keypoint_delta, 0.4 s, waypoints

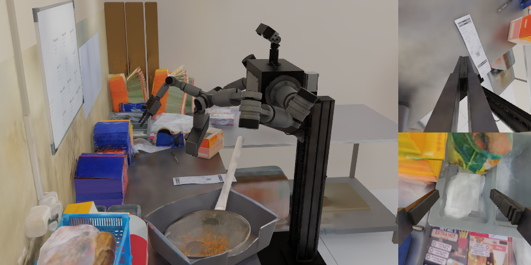R -349 789 2331, -57 81 -13, -24 -1 97, 72. L -12 679 1593, -5 86 51, 34 -46 82, 0. Camera 885, 0 34 94, 100 0 0

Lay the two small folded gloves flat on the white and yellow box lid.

R477538489478493519501495511 L500500503500500499500500499
